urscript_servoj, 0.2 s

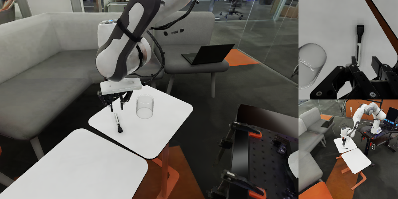R joints -2 50 -5 -99 6 150 35, 651 -70 84, 1 0 -100, 73 69 1, 38. Camera 311 403 569, 30 -74 -61, -91 -41 4
servoj([-0.0278, 0.8693, -0.0817, -1.7352, 0.1093, 2.6260, 0.6171])
rq_move(145)

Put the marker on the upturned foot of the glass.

servoj([-0.0218, 0.8817, -0.0803, -1.7321, 0.1080, 2.6169, 0.6227])
rq_move(148)
